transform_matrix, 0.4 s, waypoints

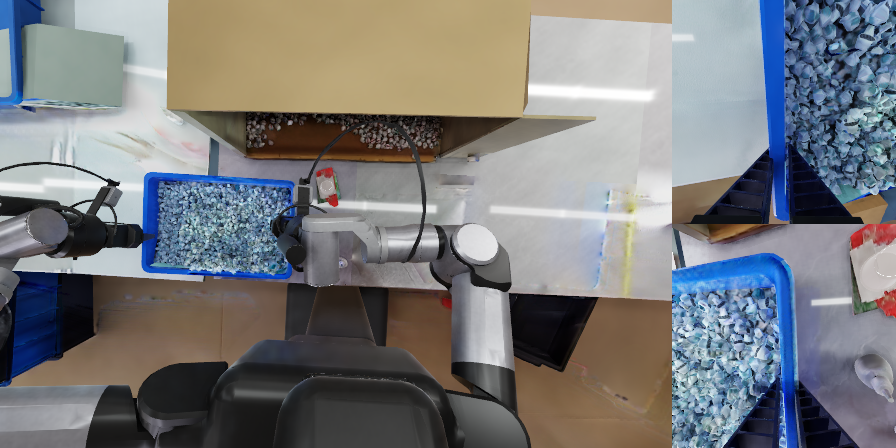R 274 125 96, 18 34 -92, -2 -94 -35, 15. L 223 484 111, 0 -23 -97, -1 -97 23, 15. Camera 303 7 936, -3 0 -100, 6 -100 0
right matrix: 0.984 -0.021 0.179 0.274 -0.082 -0.937 0.339 0.125 0.161 -0.348 -0.924 0.096; gripper: 0.015
left matrix: 1.000 -0.013 -0.001 0.223 -0.012 -0.974 -0.228 0.484 0.002 0.228 -0.974 0.111; gripper: 0.015

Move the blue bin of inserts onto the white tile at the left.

right matrix: 0.985 -0.020 0.174 0.271 -0.081 -0.933 0.350 0.127 0.155 -0.358 -0.921 0.080; gripper: 0.000
left matrix: 1.000 -0.005 -0.001 0.222 -0.005 -0.978 -0.209 0.488 0.000 0.209 -0.978 0.098; gripper: 0.000
